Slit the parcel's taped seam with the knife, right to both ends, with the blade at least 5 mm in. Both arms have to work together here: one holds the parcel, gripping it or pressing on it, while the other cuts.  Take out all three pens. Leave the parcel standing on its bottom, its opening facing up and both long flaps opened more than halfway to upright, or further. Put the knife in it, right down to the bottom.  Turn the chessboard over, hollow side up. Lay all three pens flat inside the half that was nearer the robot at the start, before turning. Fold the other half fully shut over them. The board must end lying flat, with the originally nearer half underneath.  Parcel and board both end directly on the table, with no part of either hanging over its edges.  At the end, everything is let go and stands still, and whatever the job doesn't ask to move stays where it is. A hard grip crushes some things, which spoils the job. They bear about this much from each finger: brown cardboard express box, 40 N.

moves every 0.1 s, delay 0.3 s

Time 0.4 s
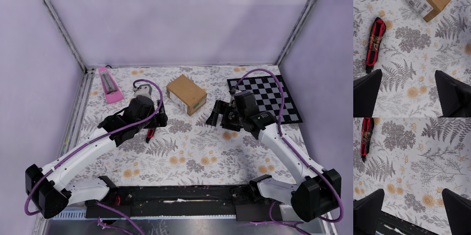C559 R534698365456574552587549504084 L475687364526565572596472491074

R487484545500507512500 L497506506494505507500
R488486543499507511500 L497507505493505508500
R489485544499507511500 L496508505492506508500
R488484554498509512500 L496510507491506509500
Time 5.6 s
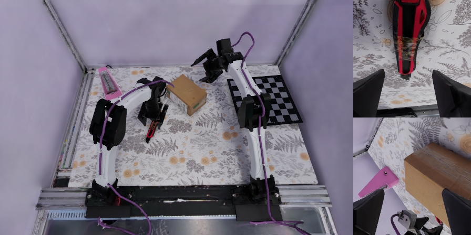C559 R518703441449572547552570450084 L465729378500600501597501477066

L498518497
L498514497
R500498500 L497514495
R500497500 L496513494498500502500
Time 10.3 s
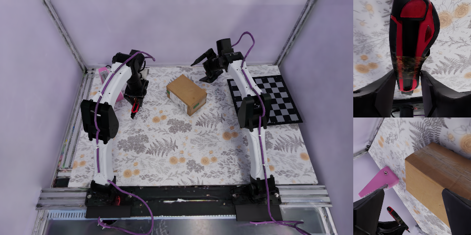C559 R518702441449572548552570450084 L448705393501600510598501482033

L502496499
L501496499
L500496499
L500496500
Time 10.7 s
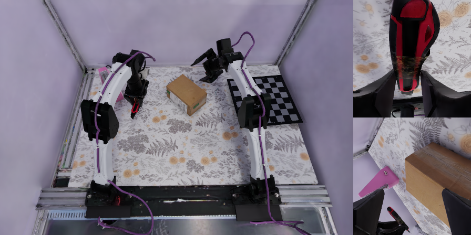C559 R518702441449572548552570450084 L449705393501600509598501481033

L500495501
L500494501
L500494501
R500514503 L500494501
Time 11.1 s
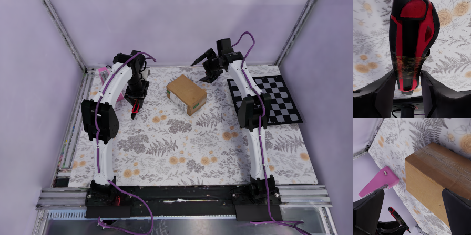C559 R518702441449572548552570450084 L449705393501600509598501480033

R500529506500500499500 L500496501
R501543505498500498500 L500498501
R502549504497501498500
R501540504498500498500
R501546504496500498500
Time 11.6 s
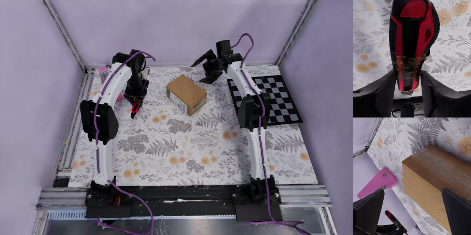C559 R518706441449572547552570450084 L449704393501599510598501480033

R501551505495500498500
R502551504495500498500
R498552496493500497500
R493546490493499497500
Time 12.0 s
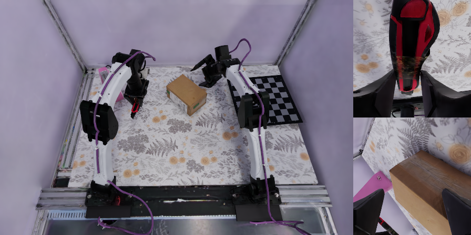C559 R518713442450572547552569450084 L449703393502599511598501480033

R487535486495498498500
R484526484497497499500
R474519474498494499500
R468508468500492500500
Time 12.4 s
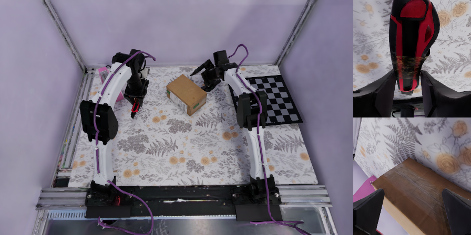C559 R518722441451575545553566447084 L449703393502599511598501480033

R474494477502493500500
R471488475503492501500
R470491473503491501500
R477497473501492500500
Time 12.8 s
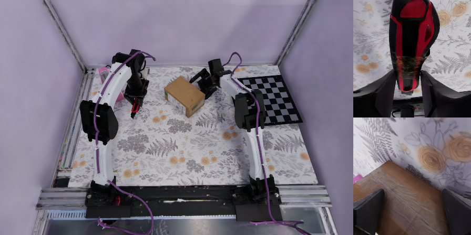C559 R512731432451578539557562446084 L449703393502599511598501480033

R474497468501490500500
R471496466501489500500
R476497469501490500500
R474497466501489501500
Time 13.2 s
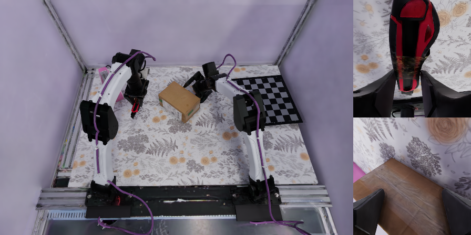C559 R505729425448577537560563451084 L449703393502599511598501480033

R474497463501488501500
R479498467501489501500
R476497464500488501500
R474496461501488502500
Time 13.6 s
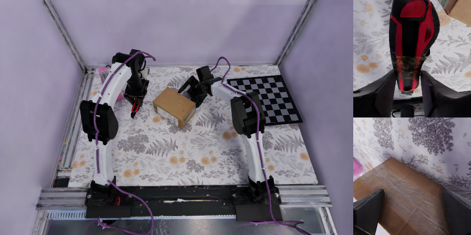C559 R500729417446577533563563455084 L449703393502599511598501480033

R478497465500489502500
R478497460500488501500
R477496459500487502500
R482498463500489501500
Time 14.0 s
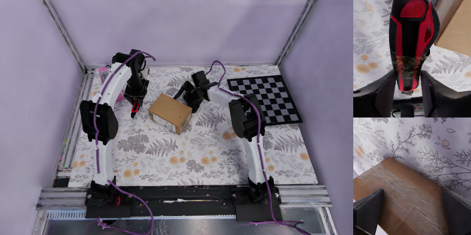C559 R494730407444578529567563460084 L449703393502599511598501480033

R481498459500488501500
R480498457500487502500
R483499462499489502500
R483499459499488502500
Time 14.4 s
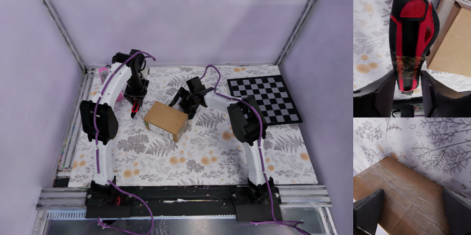C559 R489729397442578525570563466084 L449703393502599511598501480033

R482499457499488502500
R486499461499489501500
R485499457499488501500
R486499454499487501500
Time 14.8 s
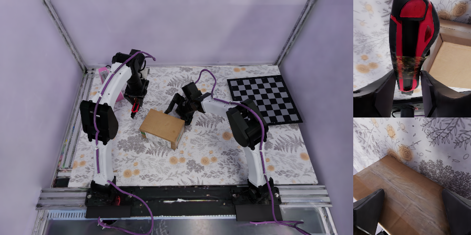C559 R485729387440578521572563471084 L449703393502599511598501480033

R490500460499489501500
R489501456499488501500
R488500455499488501500
R490501460499489501500
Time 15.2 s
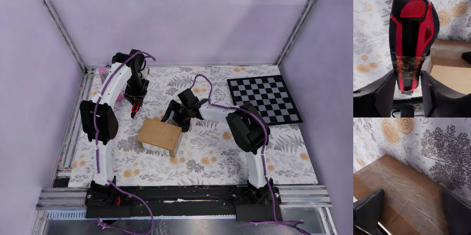C559 R482729374439578515575563478084 L449703393502599511598501480033

R493502460497489500500
R497503463496490499500
R503494476495492498500
R506483486495494497500
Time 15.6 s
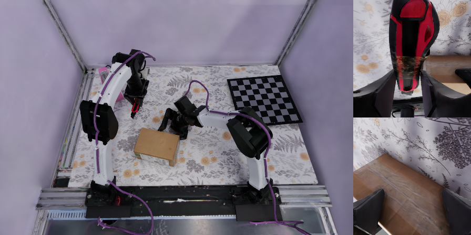C559 R479729364438578510576563484084 L449703393502599511598501480033

R507462491495495497500
R505443492496496498500
R502428491500494500500
R503425490503492500500
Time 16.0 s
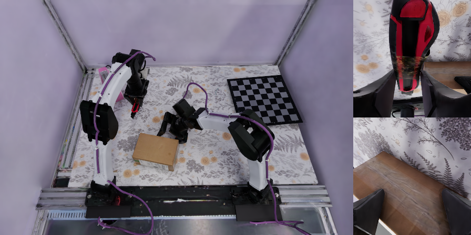C559 R480726359440580506578560485084 L449703393502599511598501480033

R502441485508488500487
R501458481512485500487
R502480477511485499466
R500490476510486498475
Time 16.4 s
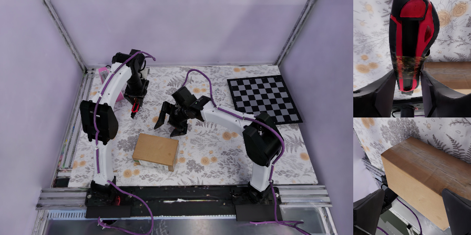C559 R478705360436577509576564491083 L449703393502599511598501480033

R500497479510488498460
R502502480510489498475
R502507477513488499465
R499506476517487500481
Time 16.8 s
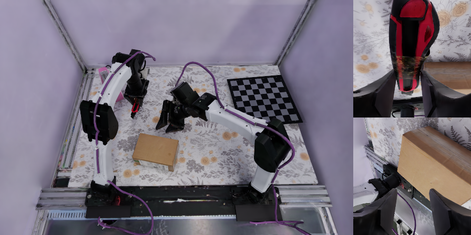C559 R478694355432573510574567508045 L449703393502599511598501480033

R499508472516486501483
R498507473514487501500
R499509478511489500500
R499510485508492500500
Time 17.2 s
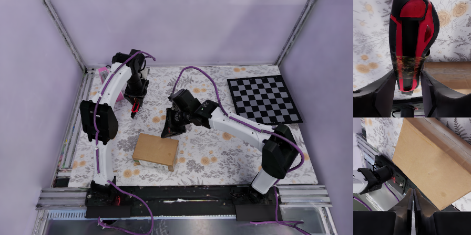C559 R479695347431572510572565523001 L449703393502599511598501480033

R499509493520482497500
R499508498532470494500
R499505501543460492500
R499503502549454491500
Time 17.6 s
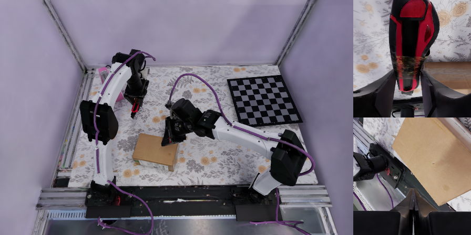C559 R480696339429570509568564537000 L449703393502599511598501480033

R498500504552452491500
R497497506554450491500
R497494506555450491500
R497493507555449491500
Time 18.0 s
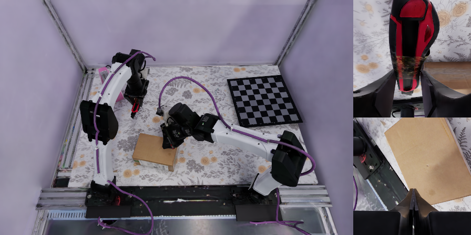C559 R480699337430571509551541576000 L449703393502599511598501480033

R497494507555449491500
R498497507555449490500
R499506504543461492500
R499513500530473495500
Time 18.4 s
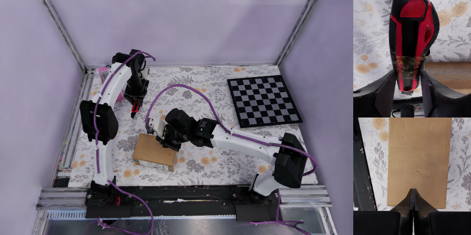C559 R480698338430570510509495599000 L449703393502599511598501480033

R498515499519484498500
R496513499513489500500
R495510499510492501500
R494508498508493501500
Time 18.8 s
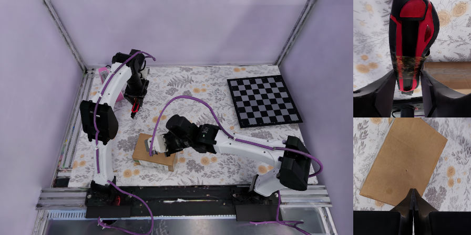C559 R481700338429570511471457586000 L449703393502599511598501480033

R495509497507494501500
R496508497506495501500
R497507498504496501500
R496504499503497500500
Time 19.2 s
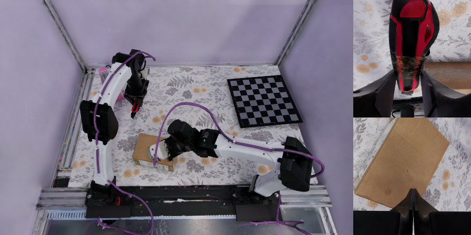C559 R481702338428568512467451580000 L449703393502599511598501480033

R496502499502498500500
R497503499
R497503499
R498504499
